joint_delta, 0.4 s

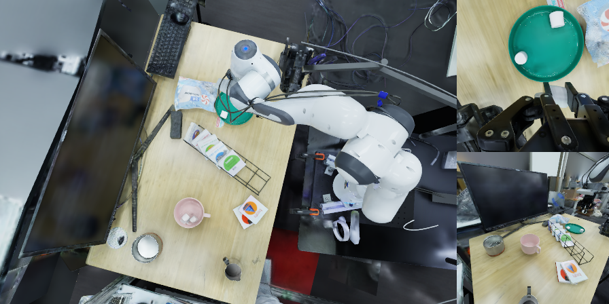R joints -16 21 -18 -109 9 129 75, 525 -341 194, 0 -1 -100, 91 -42 0, 25. Camera 526 93 1406, 1 -13 -99, -99 -12 0

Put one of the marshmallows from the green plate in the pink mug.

R620559569572467491549499
